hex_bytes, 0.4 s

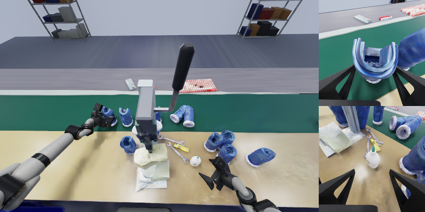R 222 667 168, -56 58 59, 72 0 69, 88. L -354 664 486, 31 56 77, 93 0 -37, 89. Camera 739, -1 76 65, 100 2 0

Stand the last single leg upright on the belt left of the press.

8008008008008008000008117FF6A380080080000F
